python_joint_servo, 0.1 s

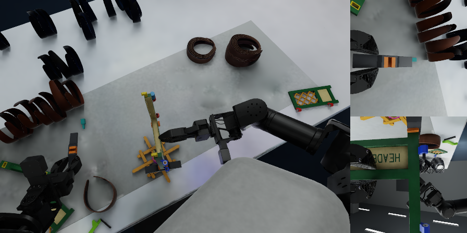R joints -14 -45 37 -88 68 -47 -28, 369 -31 170, 26 97 0, 0 0 100, 20. L joints 10 54 -1 -122 62 48 14, 460 290 113, 67 -23 -70, -31 -95 0, 26. Camera 165 21 872, 34 -17 -93, -44 -90 0
right.servo_j([-0.243, -0.780, 0.651, -1.538, 1.190, -0.814, -0.482])
right.gripper.move(0.020)
left.servo_j([0.170, 0.948, -0.024, -2.121, 1.075, 0.843, 0.237])
left.gripper.move(0.026)

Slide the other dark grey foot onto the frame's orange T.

right.gripper.move(0.000)
left.servo_j([0.046, 0.975, -0.150, -2.079, 0.957, 0.847, 0.054])
left.gripper.move(0.000)
